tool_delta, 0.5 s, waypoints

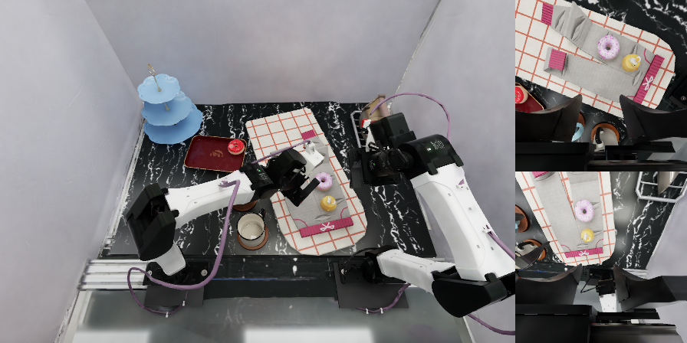R 283 614 329, -3 91 42, 99 -1 10, 66. L 101 705 368, 55 70 46, 61 4 -79, 78. Camera 850, -2 86 51, 100 3 0

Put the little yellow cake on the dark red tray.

R521613497485498536510 L517590571479487518499
